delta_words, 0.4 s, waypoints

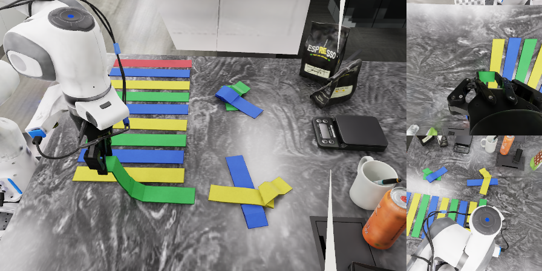R -219 590 516, -3 100 0, 1 0 100, 49. Camera 711, 1 70 72, 100 -1 0

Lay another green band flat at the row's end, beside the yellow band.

R left 59 down 65 near 7 tipnear 2 tipright 2 close 40
